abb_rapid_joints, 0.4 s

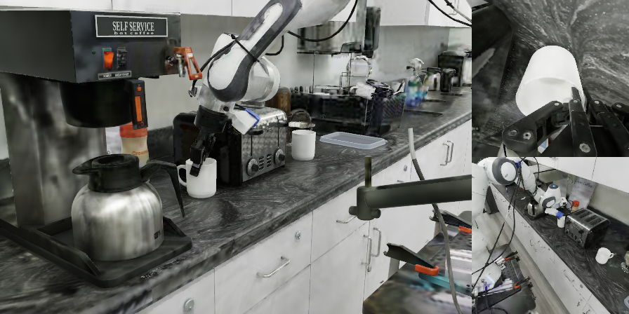R joints 28 36 -9 -105 23 158 -29, 678 237 75, 27 15 -95, -49 87 0, 8. Camera -142 989 405, 65 -71 -26, -74 -67 0
MoveAbsJ [27.8,36.5,-8.6,-105.2,22.6,158.2,-28.7], vmax, fine, tool0;
g_MoveTo 8.1;

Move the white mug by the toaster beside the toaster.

MoveAbsJ [27.8,37.4,-8.6,-104.4,22.5,158.3,-28.7], vmax, fine, tool0;
g_MoveTo 0.0;
